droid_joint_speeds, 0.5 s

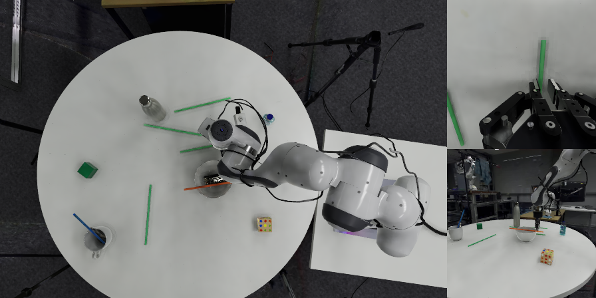R joints -13 36 -4 -110 6 145 -40, 595 -180 34, 0 0 -100, -33 94 0, 21. Camera 570 -38 1389, 1 -9 -100, -99 -14 0

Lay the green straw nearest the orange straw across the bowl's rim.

[0.00, 0.05, 0.00, 0.01, 0.01, 0.04, 0.00, 0.77]
